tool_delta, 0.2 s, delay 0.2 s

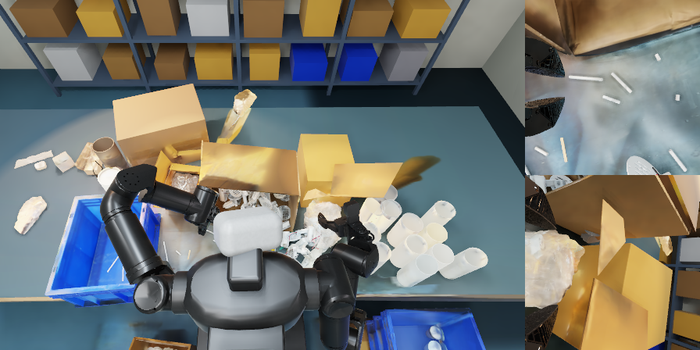R 304 1099 583, -21 56 80, 96 -5 29, 92. L -231 1236 554, -13 99 9, -33 5 -94, 25. Camera 1315, 2 82 57, 100 -2 0

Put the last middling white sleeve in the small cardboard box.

L516481522496497510501
